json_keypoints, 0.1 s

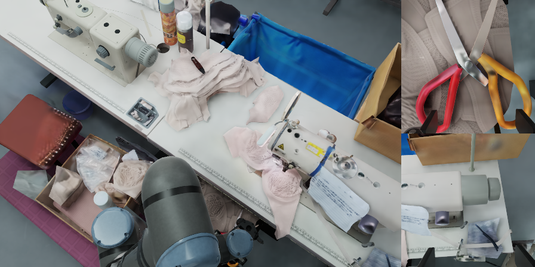R 374 -369 432, 49 -1 -87, 0 -100 1, 88. L 193 22 -99, 1 9 -100, -11 -99 -9, 88. Camera 10 -6 1208, 34 27 -90, 62 -79 0
{"right": {"points": [314.8, -368.1, 536.5, 374.2, -315.4, 431.6, 373.8, -423.0, 432.5]}, "left": {"points": [191.6, 11.1, 20.0, 187.0, -30.8, -104.6, 199.3, 75.6, -94.4]}}

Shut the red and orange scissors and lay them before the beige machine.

{"left": {"points": [191.5, 10.9, 15.5, 188.1, -29.9, -109.4, 199.4, 76.6, -98.2]}}
